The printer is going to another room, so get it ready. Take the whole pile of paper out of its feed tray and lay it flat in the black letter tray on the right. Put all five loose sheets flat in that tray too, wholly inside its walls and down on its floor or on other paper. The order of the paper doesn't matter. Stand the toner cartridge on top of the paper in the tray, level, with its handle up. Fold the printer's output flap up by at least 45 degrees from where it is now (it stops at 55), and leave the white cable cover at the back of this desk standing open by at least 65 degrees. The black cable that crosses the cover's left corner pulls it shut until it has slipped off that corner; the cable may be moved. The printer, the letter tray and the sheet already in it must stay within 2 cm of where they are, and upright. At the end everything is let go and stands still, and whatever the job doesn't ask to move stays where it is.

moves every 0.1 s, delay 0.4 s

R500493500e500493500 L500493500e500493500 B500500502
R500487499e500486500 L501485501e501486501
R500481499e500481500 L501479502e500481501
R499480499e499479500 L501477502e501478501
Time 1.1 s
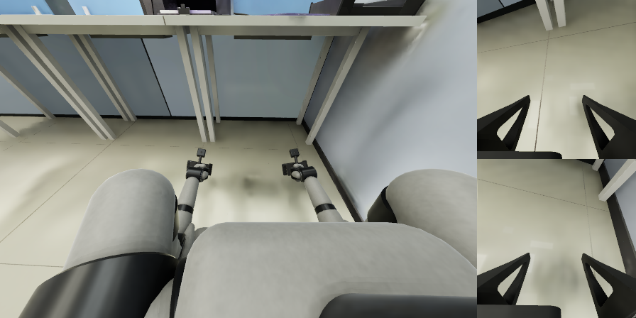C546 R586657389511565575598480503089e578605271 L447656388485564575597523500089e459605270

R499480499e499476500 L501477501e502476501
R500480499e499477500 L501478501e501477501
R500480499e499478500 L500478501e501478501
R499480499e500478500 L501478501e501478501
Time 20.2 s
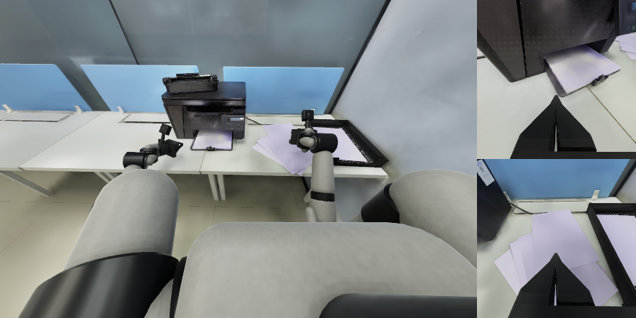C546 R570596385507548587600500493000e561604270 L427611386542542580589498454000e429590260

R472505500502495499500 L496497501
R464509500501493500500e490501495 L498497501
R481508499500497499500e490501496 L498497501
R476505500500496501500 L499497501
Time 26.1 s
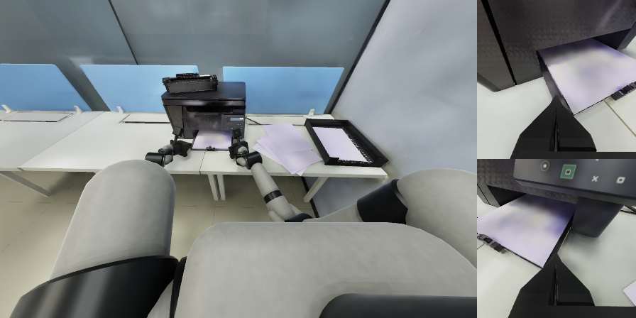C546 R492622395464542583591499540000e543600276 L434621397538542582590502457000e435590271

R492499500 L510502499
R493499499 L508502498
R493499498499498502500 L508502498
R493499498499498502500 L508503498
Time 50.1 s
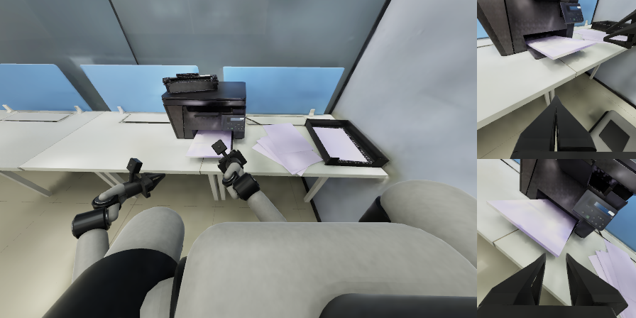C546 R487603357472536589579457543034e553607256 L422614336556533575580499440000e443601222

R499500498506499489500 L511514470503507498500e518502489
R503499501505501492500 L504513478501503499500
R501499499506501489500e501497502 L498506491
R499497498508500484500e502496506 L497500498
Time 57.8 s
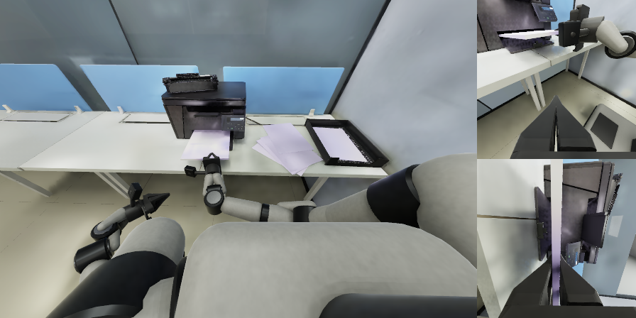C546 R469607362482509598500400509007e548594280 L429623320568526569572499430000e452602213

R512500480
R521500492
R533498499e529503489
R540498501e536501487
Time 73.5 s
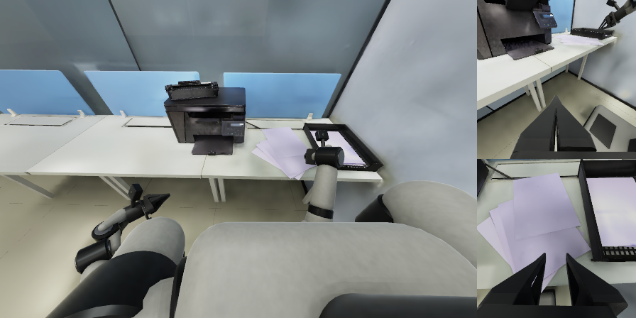C546 R584614366505568573600501493034e553609263 L428625320567526570572499431000e452603215

R503496499e501496501 L500497500e500497500
R503497499e501498501 Le500498500
R502497499e501498501 Le500498500
R502497499
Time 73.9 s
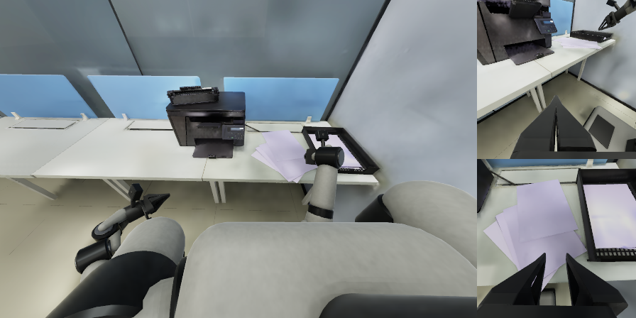C545 R586615366506568573600501491034e552610263 L428625323568526568571499429000e451604217

R503497500
R502498500
R501498500
R501498500
R501498500
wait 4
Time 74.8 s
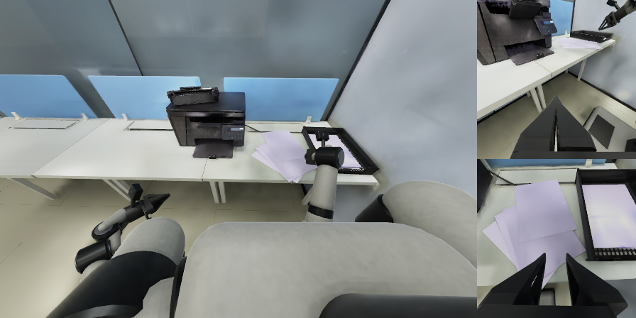C545 R586615366507569572600500490034e552610264 L428626323568526568571499429000e451604217

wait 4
B505498500
B510497500
B514496500
B517495501
B518495501
B518495501
B518495501
B518495501
B518494501
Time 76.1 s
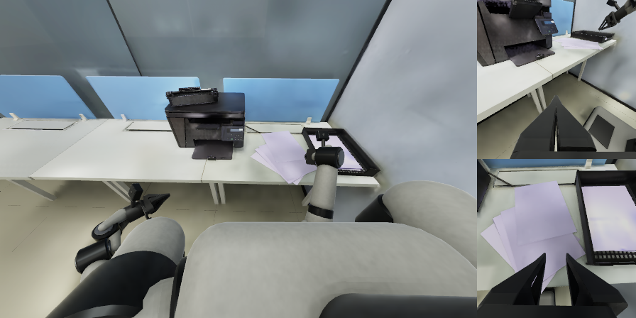C546 R583610368507569572600500491034e550605266 L426620325568526569571499430000e449599219

B518494501
B518494501
B518495501
B518495501
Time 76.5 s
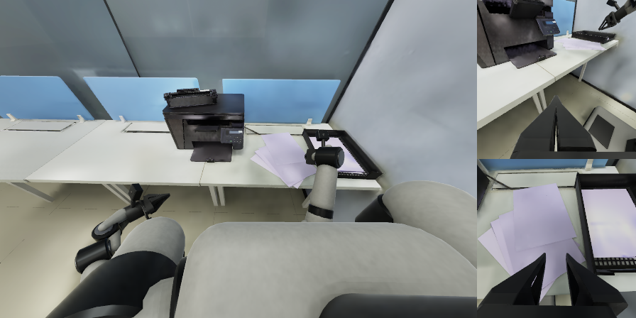C546 R586614364505569573600500492034e554608261 L429624318567526570572499431000e454603213

B518495501
B518495501
B518495501
B518495501
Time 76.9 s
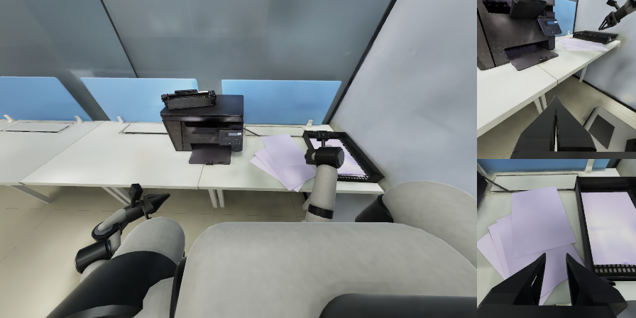C546 R587615368505569573600500492034e555609265 L430625322567526570572499431000e455604216

B518494501
B518494501
B518494502
B518495502
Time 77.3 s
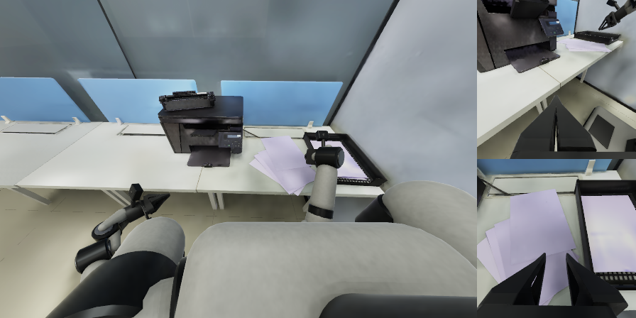C545 R585614368506569573600500492034e553609265 L429625322567526570572499431000e453603216

B518495501
B518495501
B518495501
B518495501
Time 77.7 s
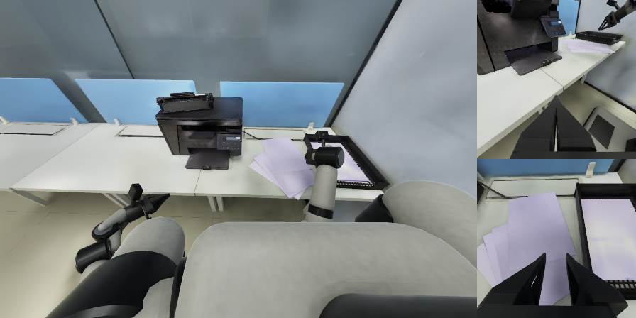C545 R583611367506569572600500492034e550606264 L426622323567526569572499430000e449600217

B518495501
B518494501
B518494501
B518494501
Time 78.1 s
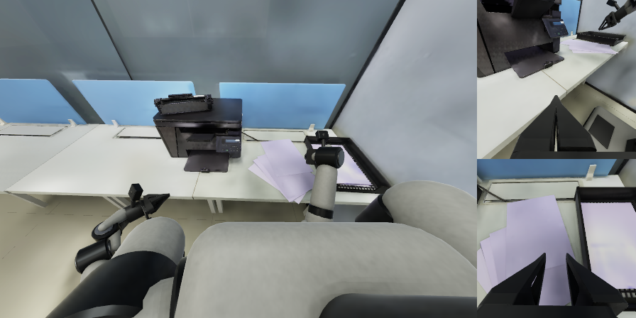C545 R586614367506569573600500492034e554609264 L429625322567526570572499431000e453603216

B518495501
B518495501
B518495501
B518495501
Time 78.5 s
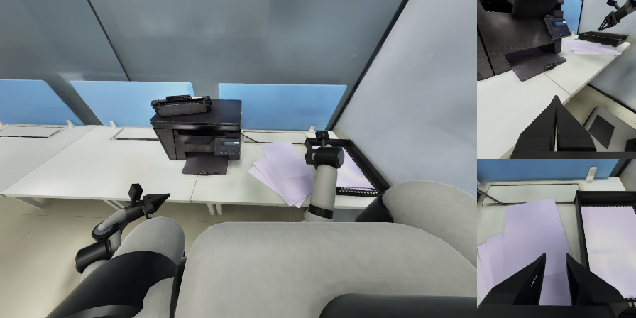C545 R586614368506569573600500492034e554609265 L429625323567526570572499431000e453603217

B518495501
B518495502
B518494502
B518494501
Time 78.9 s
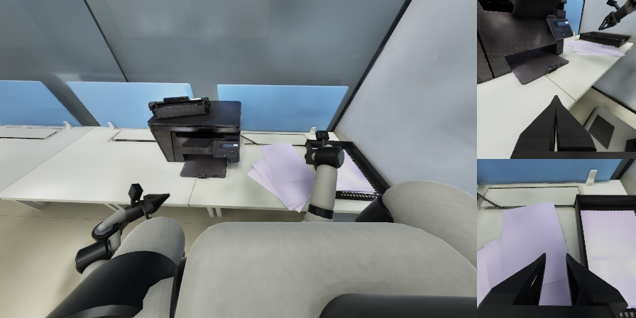C545 R585613370505569573600500493034e555608266 L429624322566526570573499432000e455602217

B518494501
B518495501
B518495501
B518495501
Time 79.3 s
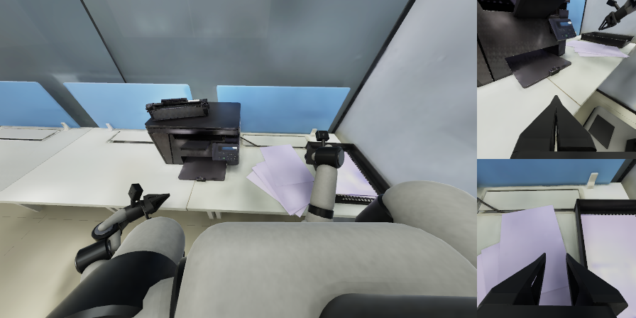C545 R589617368506569573600500492034e557612265 L433628322567526569572499431000e457606216

B518495501
B518495501
B518495501
B514496501
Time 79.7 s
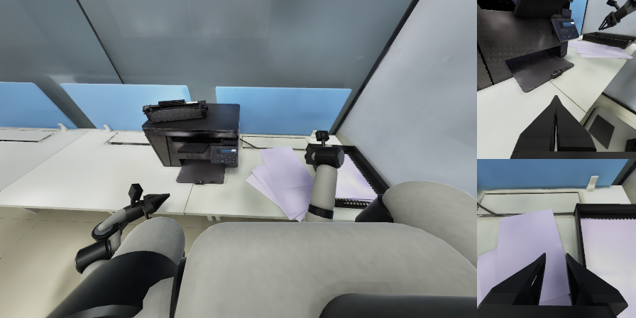C546 R581616370505569573600500493034e551611267 L425626323566526570573499432000e450605217

B509497501
hold
hold
hold
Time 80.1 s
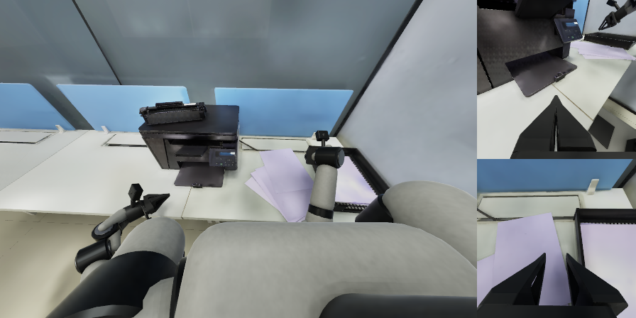C545 R590609369506569573600500492034e559604265 L434620323567526570572499431000e458598217

hold
hold
R500512507496499500507
R501525514492499501507
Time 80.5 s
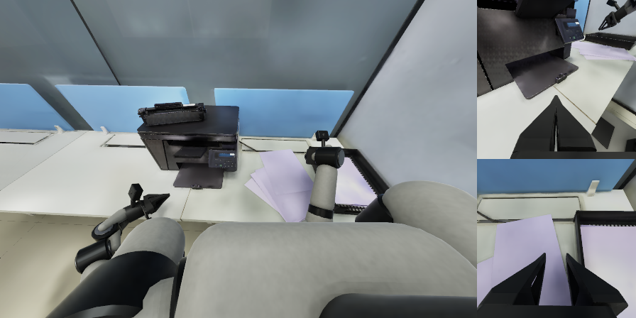C546 R586615365505569573600500493034e555609263 L429625319567526570573499431000e454604213

R501529517491499501500
R502524517493499500500
R499521517494499501500
R499519515494499501500e492490519
R499514513495499501500e492490517
R497505509
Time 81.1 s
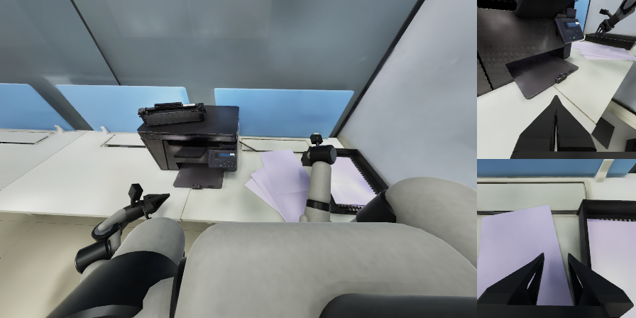C546 R586625370505576564600499494041e555608267 L429625319567526570573499431000e454604213

R498504506
R499507505
R498510504
R497507503
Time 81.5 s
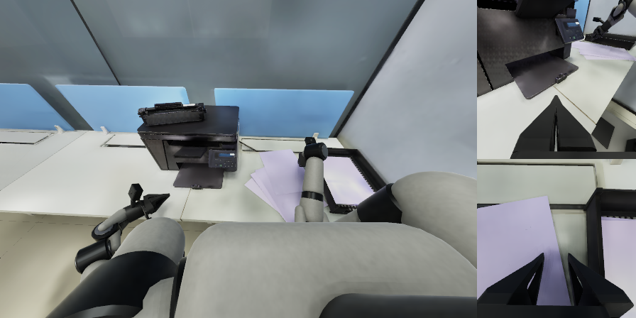C546 R587634374504582557600499495041e553605273 L429625319567526570573499431000e454604213

R498506502
R499506502
R499507502
R498507502e492496504
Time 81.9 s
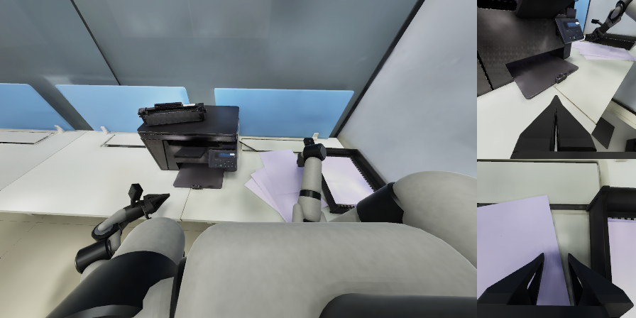C546 R587637376504582558600499495041e552604274 L429625319567526570573499431000e454604213

R497505502e492496504
R497502501499500501460
R499501499499500501460
R499501499499500501475
